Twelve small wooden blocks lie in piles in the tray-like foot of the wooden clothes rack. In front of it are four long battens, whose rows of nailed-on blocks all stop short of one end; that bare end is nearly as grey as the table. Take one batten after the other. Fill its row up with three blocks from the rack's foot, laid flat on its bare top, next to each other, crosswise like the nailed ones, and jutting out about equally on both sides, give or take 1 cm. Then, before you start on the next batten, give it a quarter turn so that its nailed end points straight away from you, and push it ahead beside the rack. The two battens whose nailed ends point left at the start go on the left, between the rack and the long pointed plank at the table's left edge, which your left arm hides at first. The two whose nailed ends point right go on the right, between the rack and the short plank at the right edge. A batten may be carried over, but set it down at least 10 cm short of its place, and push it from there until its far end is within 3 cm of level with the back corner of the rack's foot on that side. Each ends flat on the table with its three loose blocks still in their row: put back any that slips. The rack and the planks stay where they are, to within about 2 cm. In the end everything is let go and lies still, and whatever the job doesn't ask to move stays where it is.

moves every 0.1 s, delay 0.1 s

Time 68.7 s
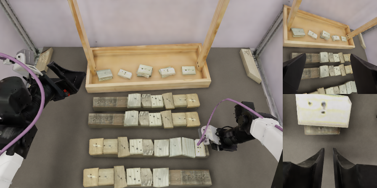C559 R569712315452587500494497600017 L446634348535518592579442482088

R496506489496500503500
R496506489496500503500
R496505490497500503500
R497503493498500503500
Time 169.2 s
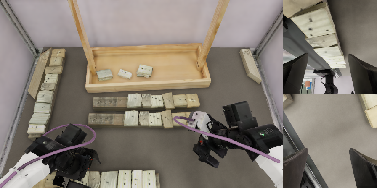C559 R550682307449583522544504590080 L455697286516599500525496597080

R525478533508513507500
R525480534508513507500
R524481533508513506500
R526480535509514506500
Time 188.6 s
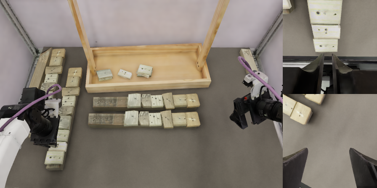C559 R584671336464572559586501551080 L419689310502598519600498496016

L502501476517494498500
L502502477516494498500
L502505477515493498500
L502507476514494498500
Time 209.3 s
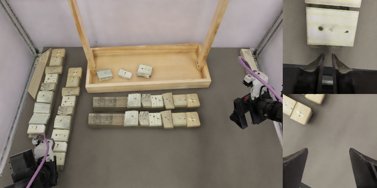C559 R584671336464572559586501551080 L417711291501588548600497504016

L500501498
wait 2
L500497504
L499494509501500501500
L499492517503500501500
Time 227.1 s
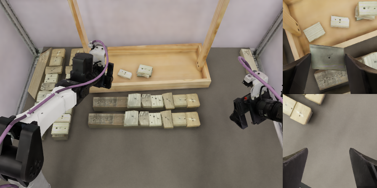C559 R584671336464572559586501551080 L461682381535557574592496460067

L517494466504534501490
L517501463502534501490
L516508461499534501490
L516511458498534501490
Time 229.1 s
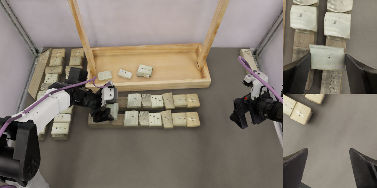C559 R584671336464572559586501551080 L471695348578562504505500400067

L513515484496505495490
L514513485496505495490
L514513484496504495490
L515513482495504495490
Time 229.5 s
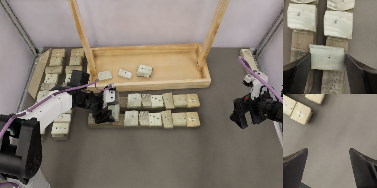C559 R584671336464572559586501551080 L472698348579562504504502400067

L514513481494504495490
L513510482494503495490
L510508482493503496490
L509506481493503496490
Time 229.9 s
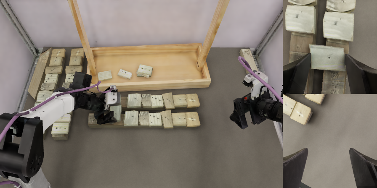C559 R584671336464572559586501551080 L474700348579561505503503400067

L509505481493503496490
L509505481493503496490
L509505481493503496490
L508505483494503496490
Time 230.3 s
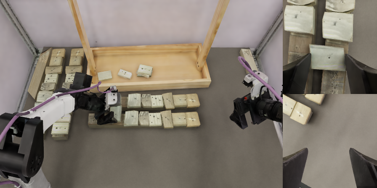C559 R584671336464572559586501551080 L475701347579561503503501400067

L506503487495502497490
L503501493497501498490
L501500497
hold
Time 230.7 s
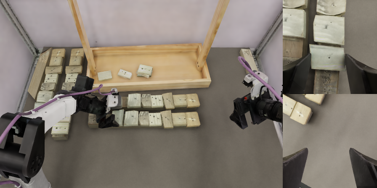C559 R584671336464572559586501551080 L476701344581559499501498400067

hold
hold
L499501499
L499501499
L499501499
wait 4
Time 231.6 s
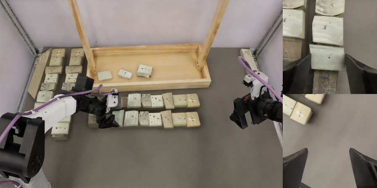C559 R584671336464572559586501551080 L476701344581558499501497400067

hold
L499501501500500500522
L499500501500500500522
L499500501500500500521
hold
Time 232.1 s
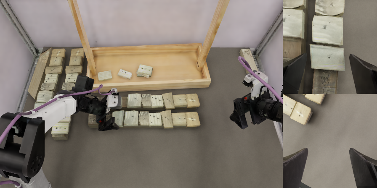C559 R584671336464572559586501551080 L476701344581558499501496400087

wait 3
L500489503504500499500
L500479505507500499500
L500471504507500499500
L500462504507500499500
L498451508506496499500
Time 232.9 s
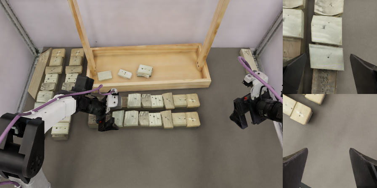C559 R584671336464572559586501551080 L476700343581558498501496400087

L497443514505491499500
L495455523503483500500
L491471528500477502500
L489487533498472503500
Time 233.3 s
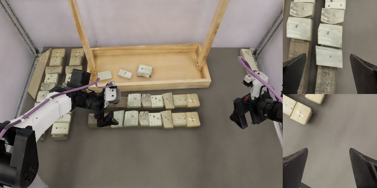C559 R584671336464572559586501551080 L476690345582557504507497400087

L487495539499469503500
L487495541501467503500
L486495541503466503500
L486492542504466503500
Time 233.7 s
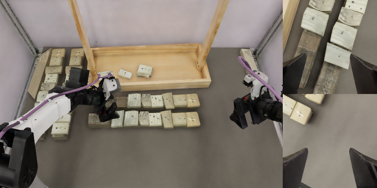C559 R584671336464572559586501551080 L474691352576561520531492405087

L485489544505466502500
L487487544505466502500
L488488543505466502500
L488488543505466502500
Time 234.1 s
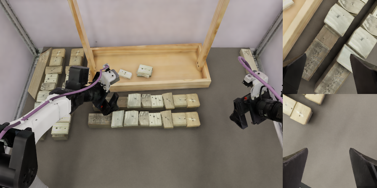C559 R584671336464572559586501551080 L470691360565565540557492418087

L488488545505466502500
L487485548506466501500
L487481551508465501500
L487478551509465501500
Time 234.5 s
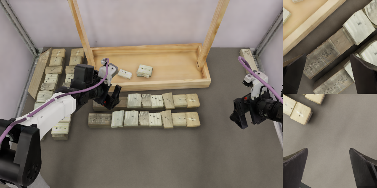C559 R584671336464572559586501551080 L467694367550569553578492437087

L487479550509465501500
L487478549508465501500
L486479546508465500500
L485481544507464500500
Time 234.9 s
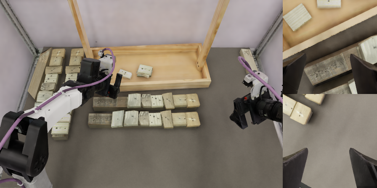C559 R584671336464572559586501551080 L464693378532570564592494461087

L483483540506464501500
L483485539505464501500
L482487537504464501500
L481493536504466501500
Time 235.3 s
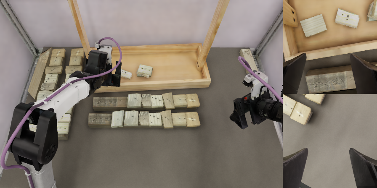C559 R584671336464572559586501551080 L462693389509570571600495492087

L480499534504468501500
L483499524504475502500
L485503518504481502500
L487501514506487502500
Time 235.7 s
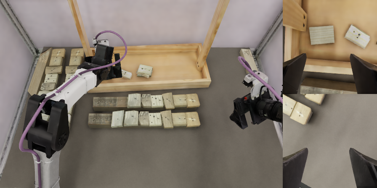C559 R584671336464572559586501551080 L459698395493572569599496513087

L489498516507490502500
L491496518508491502500
L491494519509492501500
L492491520510493501500
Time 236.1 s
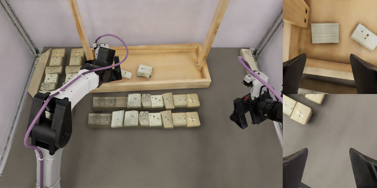C559 R584671336464572559586501551080 L458703395490574567599498517087

L492487521511494501500
L492487521511494501500
L492490520511494501500
L492492519510494501500
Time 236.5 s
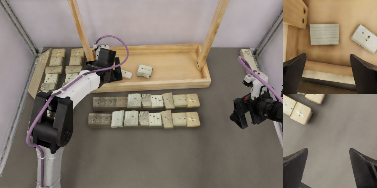C559 R584671336464572559586501551080 L458704396491573568599497517087

L492491517509494501500
L491489516509494502500
L491488515508494502500
L491486515509494502500
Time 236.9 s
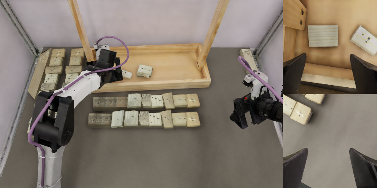C559 R584671336464572559586501551080 L459705397491573568599497517087

L491486515509494502500
L491485515509494501500
L492487513508495501500
L493489510506496501500
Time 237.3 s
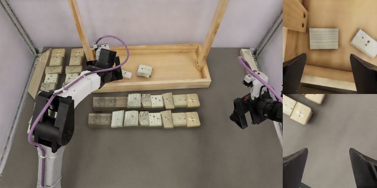C559 R584671336464572559586501551080 L458704398489570570598497519087

L495492507504497500500
L497495504
L499496502
L500497501
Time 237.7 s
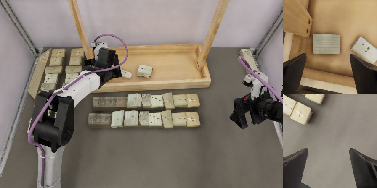C559 R584671336464572559586501551080 L456703400486567573597497522087

L501498500
L502498500
L502498500
L501498500
L501498500
hold
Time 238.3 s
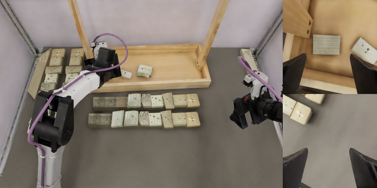C559 R584671336464572559586501551080 L456702401486567573597497522087

hold
hold
L501501498
L501501498
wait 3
L496505504501501501500
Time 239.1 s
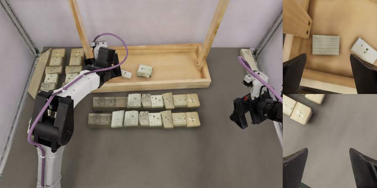C559 R584671336464572559586501551080 L457702401487567573598496522087

L492509510503502502500
L492509510503502502500
L493515511504503502500
L495522509502503503500
L498527506501503503500
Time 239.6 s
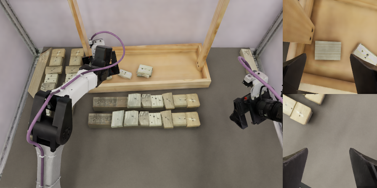C559 R584671336464572559586501551080 L454701404487563577598494521087

L499530503499503503500
L499529501498502503500
L498526501499502502500
L498524500499502502500
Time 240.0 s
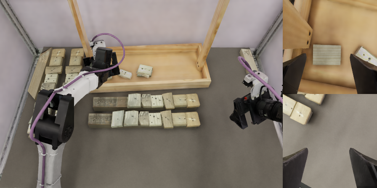C559 R584671336464572559586501551080 L454705406487563577598495520087

L498524500499502502500
L498525500498501503500
L499526499498501503500
L499524498498501503500
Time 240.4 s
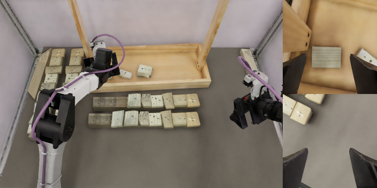C559 R584671336464572559586501551080 L454707407488562577598494520087

L499518498499501502500
L499513499
L498513498
L498514498499501503500
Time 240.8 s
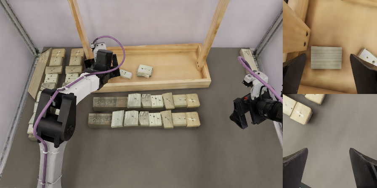C559 R584671336464572559586501551080 L454709407488562577598494520087

L498513497498501503500
L498512497498501502500
L499508497
L499502499
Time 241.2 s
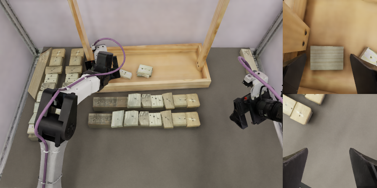C559 R584671336464572559586501551080 L454712406487564576598497519087

hold
L500498501
L500498501
L500498501
L500498501
L500498501
hold
L500498501
L500498501
L500498501
L500498501
L500498501
L500498501
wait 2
L500498501
L500498501500500500460
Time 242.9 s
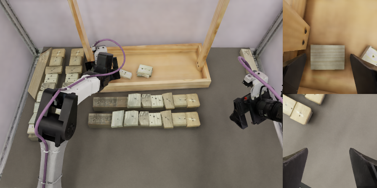C559 R584671336464572559586501551080 L454712406487564576598497519087

L500498501500500500460
L500499501500500500460
L499500499500500500460
L499501499499500500460
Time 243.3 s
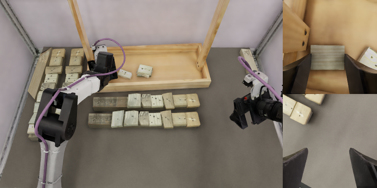C559 R584671336464572559586501551080 L454712406488563577598496519063

L499501499499500500460
L500485501502500499490
L501469504506500499490
L502460502506500498490
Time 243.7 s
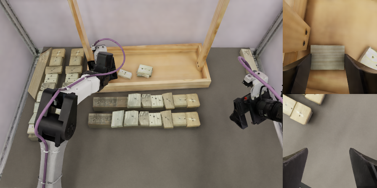C559 R584671336464572559586501551080 L454712406487563576598497519063

L503451501506500498490
L504433497506500498490
L505418495506500498490
L505427496506500498490
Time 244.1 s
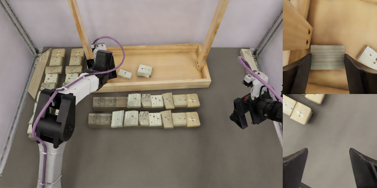C559 R584671336464572559586501551080 L453705405487564576598497519063

L506426489506504499490
L506432479504509499490
L507446469501517501490
L510457462501524501490
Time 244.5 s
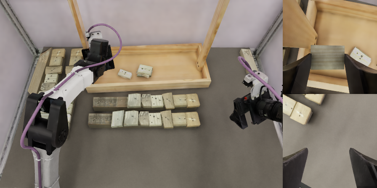C559 R584671336464572559586501551080 L453686403491559580599495515063

L511474460500529501490
L512488462500532502490
L511492468502533501490
L512491470503534500490
